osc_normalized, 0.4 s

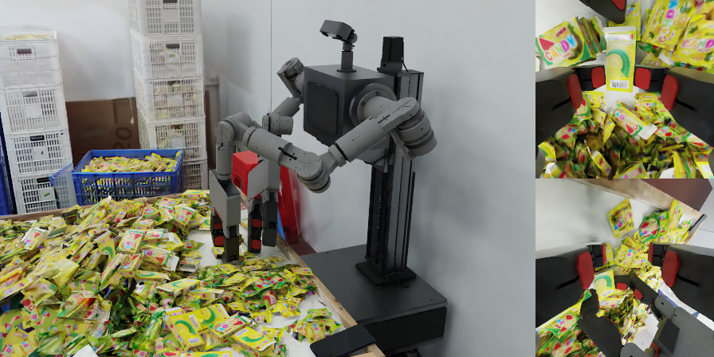R 368 147 54, 25 60 -76, -14 80 58, 105. L 485 123 27, -3 -16 -99, 0 99 -16, 26. Camera 903 1675 883, -32 -88 -34, -94 34 0

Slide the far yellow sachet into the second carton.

[0.005, 0.011, 0.026, 0.000, -0.001, -0.004, -0.99, 0.000, 0.000, 0.000, 0.000, 0.000, 0.000, 0.70]
